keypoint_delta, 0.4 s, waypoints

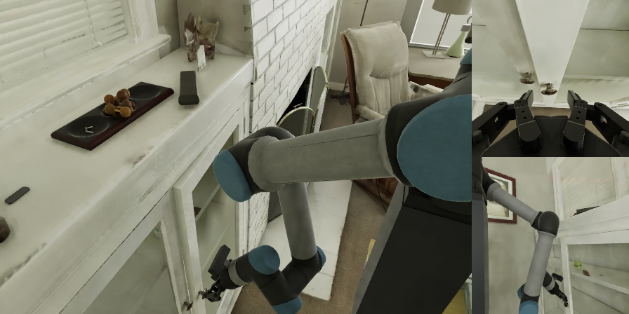R -80 960 598, -56 80 22, 36 -1 93, 56. Camera 1101, 0 59 80, 100 0 0

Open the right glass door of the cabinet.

R482548505501501498500501498
